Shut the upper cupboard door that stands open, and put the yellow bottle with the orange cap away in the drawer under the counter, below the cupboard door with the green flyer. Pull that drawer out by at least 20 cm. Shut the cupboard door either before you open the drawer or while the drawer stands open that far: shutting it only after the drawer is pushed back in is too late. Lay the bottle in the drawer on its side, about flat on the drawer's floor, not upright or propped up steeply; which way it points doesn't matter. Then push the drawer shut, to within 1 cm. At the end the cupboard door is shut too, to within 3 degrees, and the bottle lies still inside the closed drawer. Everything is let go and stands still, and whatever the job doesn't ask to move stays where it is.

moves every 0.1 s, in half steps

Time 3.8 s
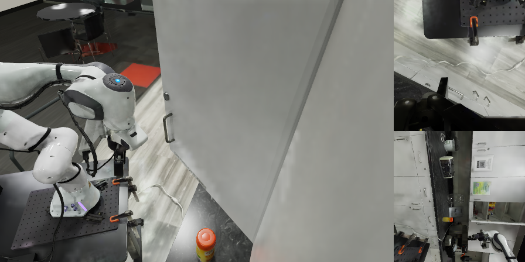C543 R438666377480598502486495599087e334604397

R523486488502496488460
R549472477505492476460
R569458467508488466460
R577448461511486463460
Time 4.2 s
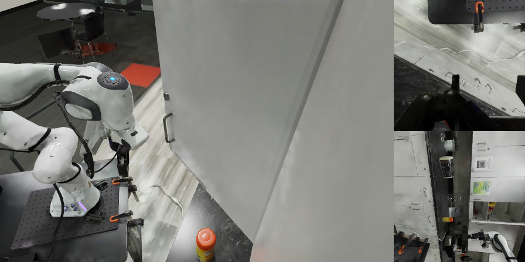C543 R444664374490599502483496598059e334604396

R580442463512486460460
R581442466514484460460
R582442468514484460460
R583442470514484460466
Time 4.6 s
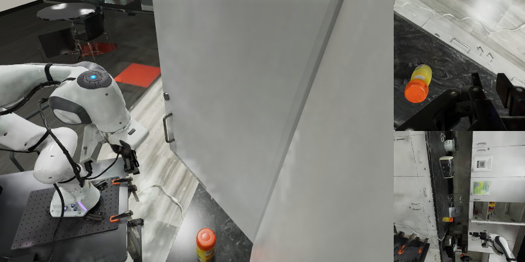C543 R454657368507600506477496597023e334605394

R585442469512484460476
R585442469512482460486
R587442468512482460500
R588444466512482460500
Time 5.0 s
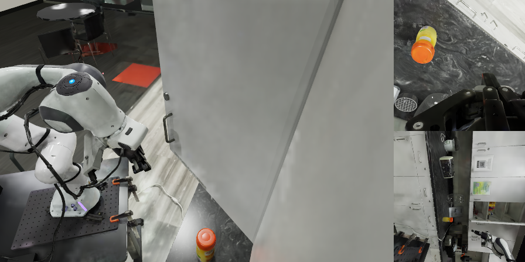C543 R467649362529595513469496595000e335605390

R589444465510484461500
R590444467510484461500
R595446478509488459500
R598450490510492457500
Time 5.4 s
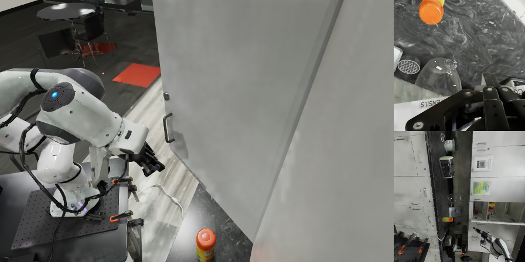C543 R479642357547586520464499593000e337605386

R592462512510500461500
R584474530511506465500
R574488543509512470500
R568496550509516475500
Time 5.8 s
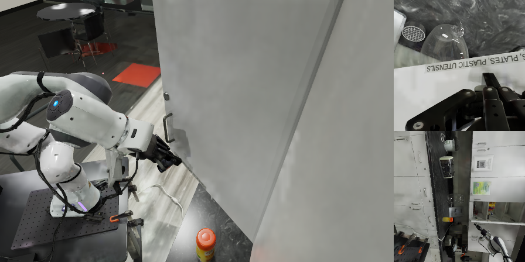C543 R492638360562575521467501594000e339605384

R571498555508520482500
R577498559506524484500
R585498560505526487500
R594498559504528490500
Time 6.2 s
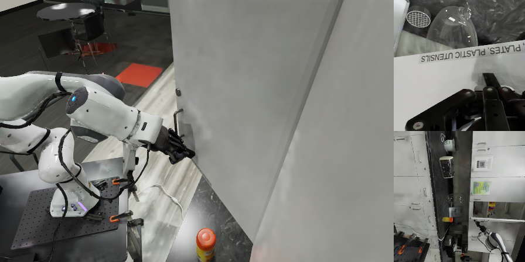C543 R500638366570570516476501597000e341604386

R598498553505528491500
R599500546504528494500
R603500533502528495500
R605498524502530495500
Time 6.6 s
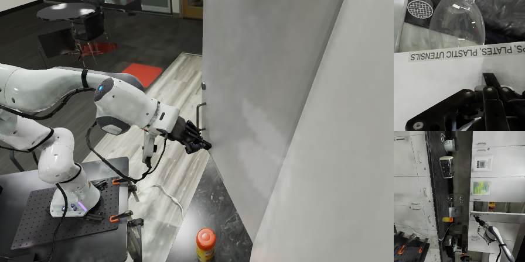C543 R513638375574567508489500599000e351600391

R610494515500530494500
R612494510500530494500
R616494504498530494500
R617494501498530494500
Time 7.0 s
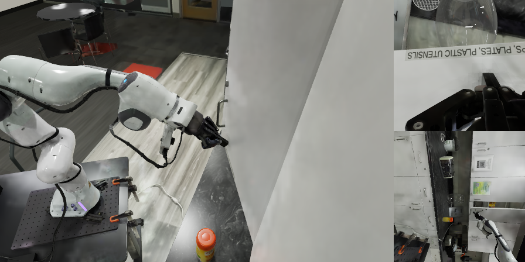C543 R529638379577564497504499600000e365598397

R619494494498532494500
R622494491497530493500
R621494484497530493500
R617494480497528493500
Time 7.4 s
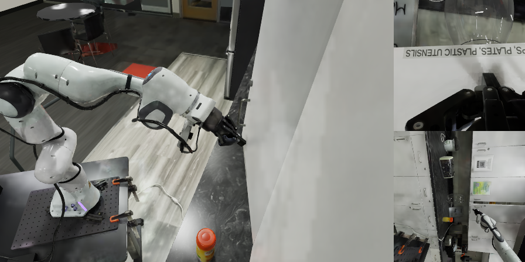C543 R543639379577562486518500598000e379599401

R594492481498522494500
R583492481498518494500
R571490479498514494500
R563488480498514496500
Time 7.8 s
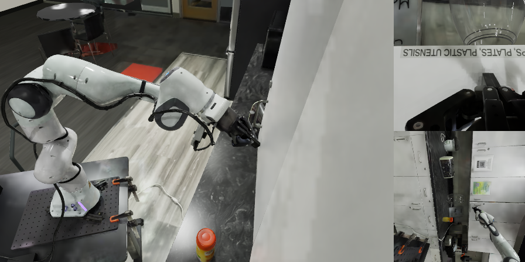C543 R553639377577561479526500596000e389601402

R555488481498512496500
R547488483497510497500
R541490483497508499500
R536490483497508499500
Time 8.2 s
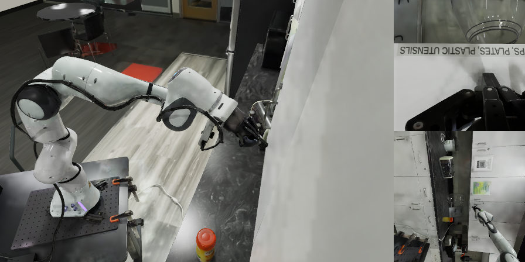C543 R558639376577559477529499596000e394603402

R534492484498508501500
R530492483498508501500
R528492484496508502500
R526492485496508502500
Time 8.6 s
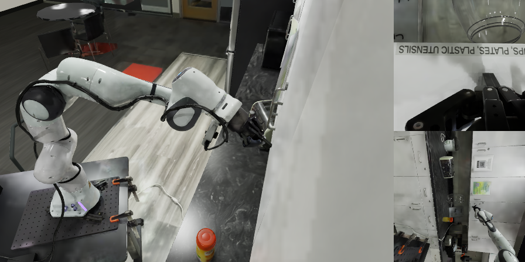C543 R561639376577559476531499595000e397604402

R522494486496506500500
R522494486497506499500
R522492486497504499500
R522494486
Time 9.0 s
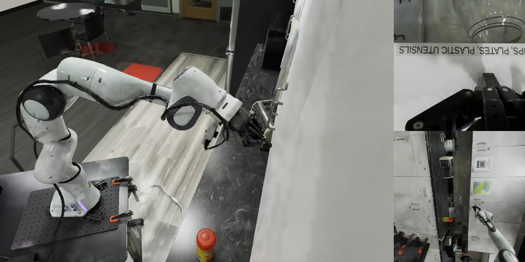C543 R561639376576560475532499595000e397604403

R522494486
R522494486
R522494486
R522494486
R497500497496504500537
R469508509496504500537
R446520522494502500534
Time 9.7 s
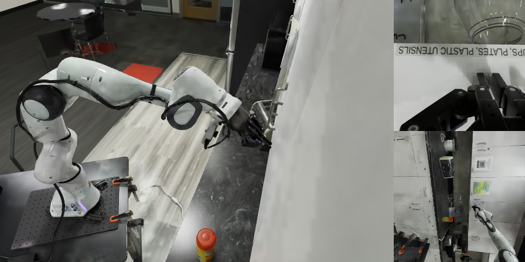C543 R560639376576559473533500594017e396603403

R425528533494500502524
R413536547493498503515
R410542555491496504505
R414550559487494505500
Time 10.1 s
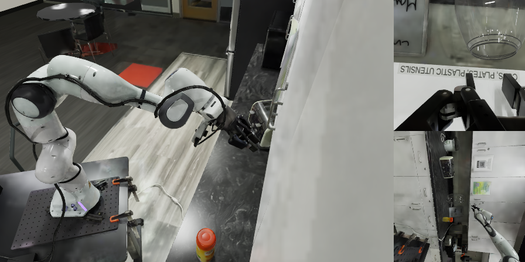C543 R553644381575559471532506594036e390601403

R422556563485492506500
R428558562484490509500
R434558564482490510500
R435558562480492510500
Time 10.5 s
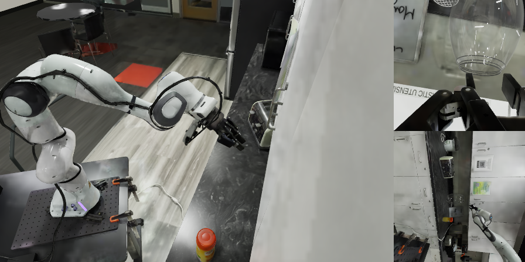C543 R545653391575559470527515595036e384600403

R436556559480494508500
R435554557478494509500
R436552555478494509500
R436552555478496509500
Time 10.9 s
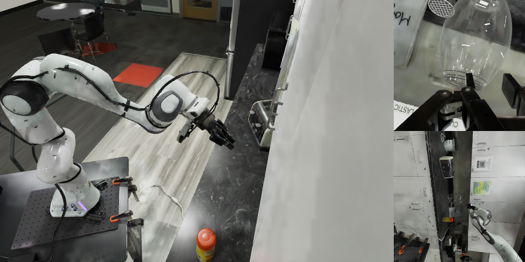C543 R537664402573560467520527594036e380599404

R436550555478496509500
R438550554477496507500
R440550553477494507500
R439548551477494507500
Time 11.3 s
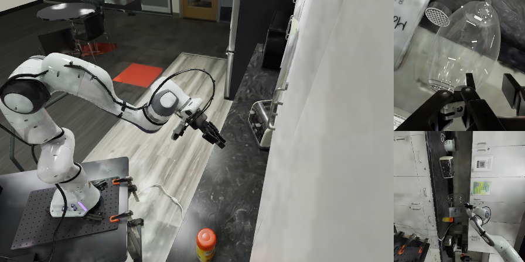C543 R531673411572560465515537592036e379599405

R441548551476494506500
R441546551476494506500
R441546551476494506500
R443546550476494506500
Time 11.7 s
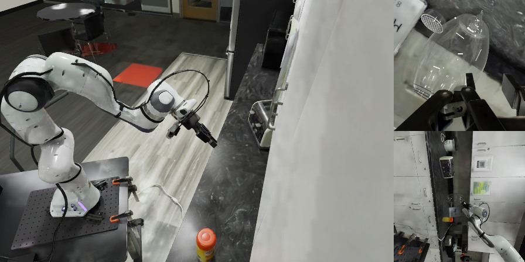C543 R524682420571560462508547588036e378599407

R445546551476494506500
R447546550476494506500
R450548551476494506500
R452552552476494504500
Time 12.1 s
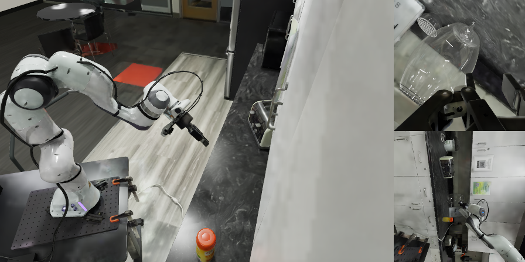C543 R515692430570558458501557582036e378599409

R455554553476494504500
R458556554476492506500
R458556554476492506500
R461554553476492506500
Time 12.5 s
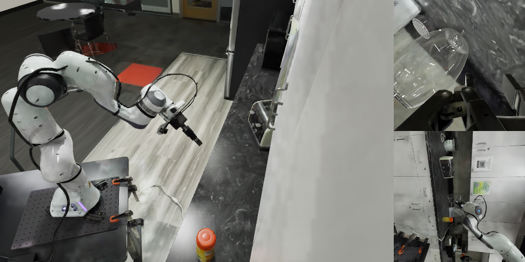C543 R508701439569557455494566575036e381599413

R464556554474492504500
R468560554474492504500
R472564553476492504500
R482570551476492504500
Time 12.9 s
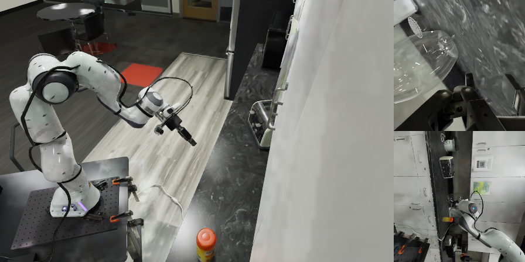C543 R502710447568555452488573568036e385601417

R491572551476492504500
R502574551476492504500
R509576553476492504500
R513578551476492504500
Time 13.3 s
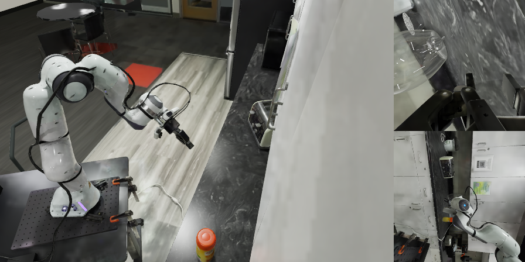C543 R498723454568553449481580557036e394606425

R513580553478492505500
R513582553476492506500
R515582552476490506500
R516580554474490504500
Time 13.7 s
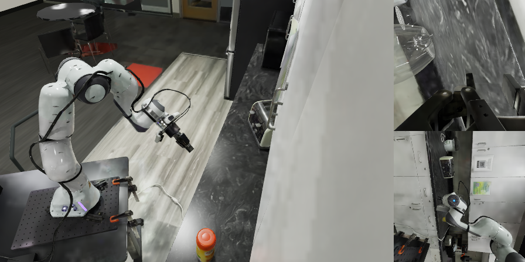C543 R497735460568551447476583550036e403612432

R516580554474490506500
R514580555473490507500
R515582557473490507500
R515582557473488507500
